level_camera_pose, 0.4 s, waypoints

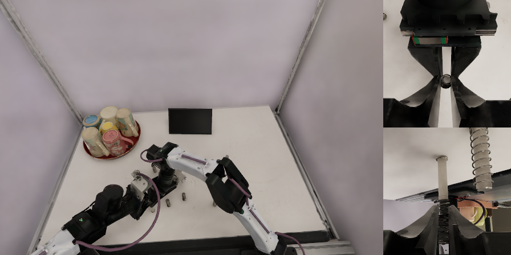R -177 786 305, -31 87 -37, 75 -2 -66, 14. L -187 749 295, 55 57 61, 75 -1 -66, 15. Camera 859, -2 75 66, 100 3 0
R456697326469587463575498434014 L453687324555557561575499434015

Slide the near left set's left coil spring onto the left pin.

R455697326470587461575497434000 L453688323554559560575499434013
